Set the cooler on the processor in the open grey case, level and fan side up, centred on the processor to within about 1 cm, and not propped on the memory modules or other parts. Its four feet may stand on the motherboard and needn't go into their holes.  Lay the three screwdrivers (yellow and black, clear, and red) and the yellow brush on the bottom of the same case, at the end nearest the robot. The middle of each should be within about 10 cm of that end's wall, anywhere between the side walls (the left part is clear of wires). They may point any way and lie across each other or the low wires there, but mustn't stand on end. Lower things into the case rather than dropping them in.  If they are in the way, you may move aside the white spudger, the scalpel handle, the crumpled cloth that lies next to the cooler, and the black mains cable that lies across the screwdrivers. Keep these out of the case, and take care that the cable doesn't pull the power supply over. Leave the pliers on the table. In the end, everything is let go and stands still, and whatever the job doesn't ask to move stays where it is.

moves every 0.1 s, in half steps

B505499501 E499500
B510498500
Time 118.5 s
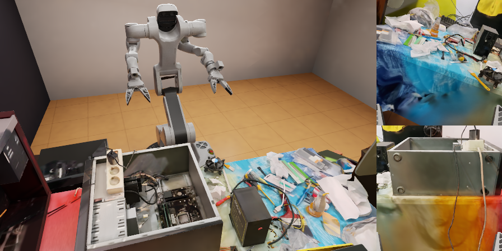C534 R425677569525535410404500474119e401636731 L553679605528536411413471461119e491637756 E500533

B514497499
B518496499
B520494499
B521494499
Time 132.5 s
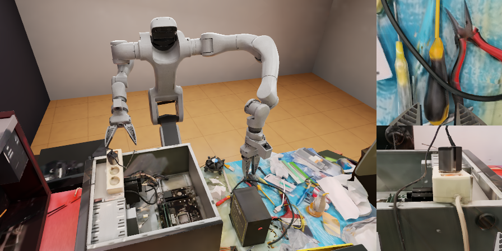C534 R422677469519535408402500480119e409636633 L571715463503600493413499452036e580578533 E500533

L503530503
L502514502
L500504500500502498464
L500504500500502498464
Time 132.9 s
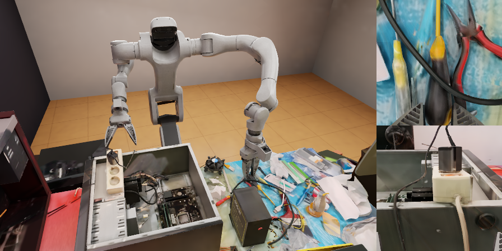C534 R422677469519535408402500480119e409636633 L571717463503600493412499452029e579580532 E500533

L502504502500502498471
L502504502500502500472
L500502502500502500472
L493488515511500506490
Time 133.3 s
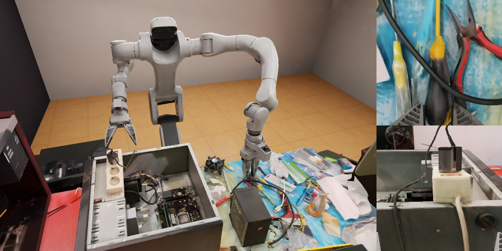C534 R422677469519535408402500480119e409636633 L571717463503600495412500452029e579580531 E500533

L486476528522500511490
L474478544519502508490
L465488556509504504490
L472492545
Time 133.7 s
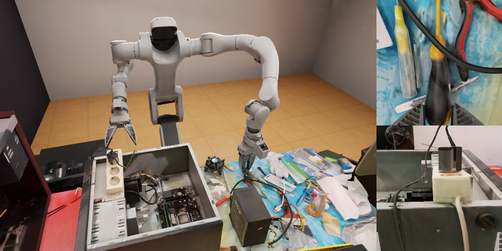C534 R422677469519535408402500480119e409636633 L567715471498600505412501453029e578579530 E500533

L473488541
L468488554502498502490
L472490543e507474522
L473490541502500502490e504472519
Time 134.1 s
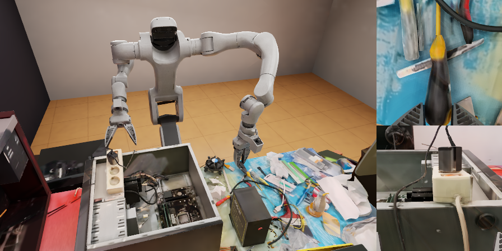C534 R422677469519535408402500480119e409636633 L562714483497600507412501452029e582575537 E500533

L466482544502502502490
L470486536
L476490536
L475490540502498502490
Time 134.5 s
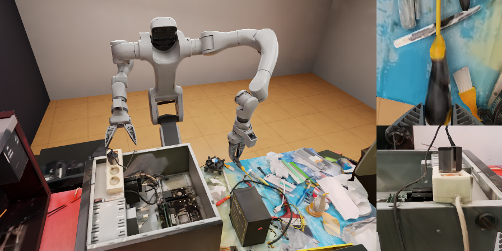C534 R422677469519535408402500480119e409636633 L557712491496600508412500453029e584572542 E500533

L478490536e497472514
L482492525e489468504
L483466513485502493490
L480448518474502488490
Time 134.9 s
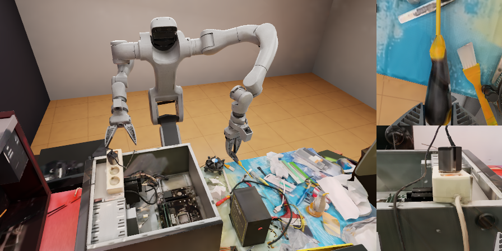C534 R422677469519535408402500480119e409636633 L554711497498600507412501453029e584568546 E500533

L482458508481500494490
L486476491490498500490
L500492492
L500498498
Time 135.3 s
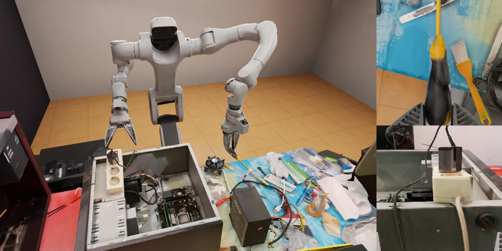C534 R422677469519535408402500479119e409636633 L552706499501600498412500452029e588567555 E500533

L500498498
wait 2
L498468491500518500490
L497440485500534500490
L498424481498540500490
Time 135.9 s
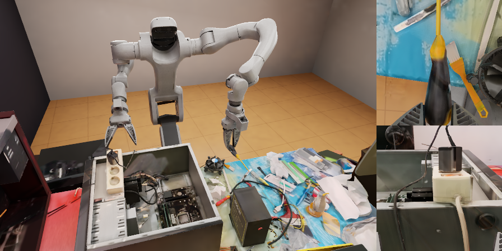C534 R422677469519535408402500479119e409636633 L552698497501600498406500465029e586563556 E500533

L496422481498540502490e469438501
L496422481498540502490e462432496
L505418479498540498490
L500424480498540498490
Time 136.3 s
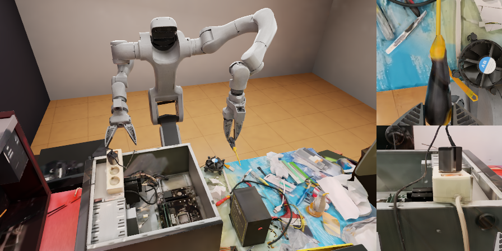C534 R422677469519535408402500479119e409636633 L550683493499600497400499492029e580552556 E500533

L496430481498540500490
L487438483500540500490e468464489
L483444482500540500490e467468483
L480450477500540498490
